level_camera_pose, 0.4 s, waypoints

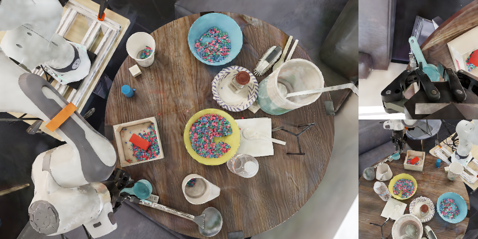R -163 871 -114, 28 96 4, 30 -13 94, 38. Camera 919, 0 99 11, 100 0 0
R459718222528596504530487594038

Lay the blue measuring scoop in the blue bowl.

R465712224535593513501485599032
